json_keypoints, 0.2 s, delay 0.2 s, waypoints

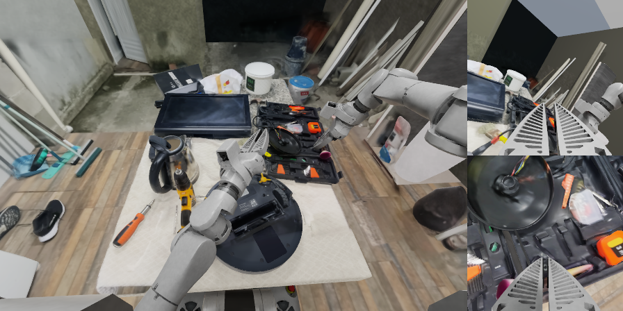R 633 -363 40, 13 26 -96, 89 -46 0, 7. L 512 -80 227, 89 -46 0, -40 -77 50, 15. Base. Head 0 49. Camera 45 25 651, 66 -1 -75, -1 -100 1
{"right": {"points": [617.1, -394.2, 155.2, 621.2, -356.8, 40.5, 645.2, -369.1, 40.5]}, "left": {"points": [405.1, -25.4, 226.4, 504.9, -93.6, 235.5, 518.9, -66.6, 218.0]}, "base": [0.0, 0.0, 0.000], "head": [0.000, 0.863]}

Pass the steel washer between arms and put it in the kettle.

{"right": {"points": [616.4, -395.8, 159.2, 621.3, -358.1, 44.6, 644.9, -370.5, 44.6]}, "left": {"points": [405.4, -25.3, 227.0, 505.1, -93.7, 236.0, 519.1, -66.6, 218.5]}, "head": [0.000, 0.859]}
